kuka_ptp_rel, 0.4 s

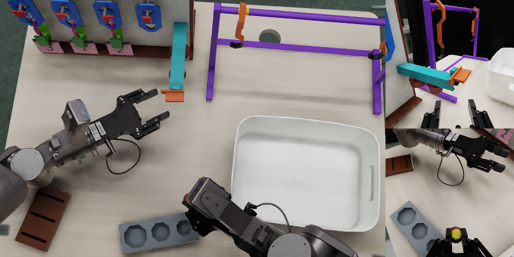R joints -5 42 -56 -118 17 30 -3, 247 19 94, 40 64 -66, 85 -53 0, 15. L joints -18 38 63 -59 -46 -44 -32, 426 100 97, 52 -85 -4, -86 -52 0, 44. Camera 124 9 975, 28 2 -96, 7 -100 0

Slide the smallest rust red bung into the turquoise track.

R: PTP_REL {A1 -2.30, A2 -8.02, A3 6.40, A4 1.85, A5 5.85, A6 2.96, A7 -8.68}
R: GRIP(0.0)
L: PTP_REL {A1 5.52, A2 4.63, A3 0.69, A4 -8.02, A5 5.76, A6 -1.60, A7 8.10}
L: GRIP(45.8)
